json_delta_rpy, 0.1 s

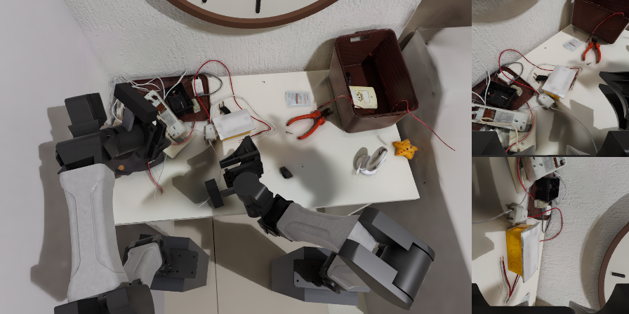R 308 11 127, 88 36 -31, 26 18 95, 50. L 267 224 218, 62 -51 -59, -62 -78 1, 39. Camera -25 31 855, 38 2 -93, 7 -100 1

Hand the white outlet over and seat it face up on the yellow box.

{"right": {"position": {"x": 0.1, "y": 0.0, "z": -1.0}, "rotation": {"roll": -0.2, "pitch": 0.2, "yaw": -0.1}, "grip": 0.67}, "left": {"grip": 0.54}}
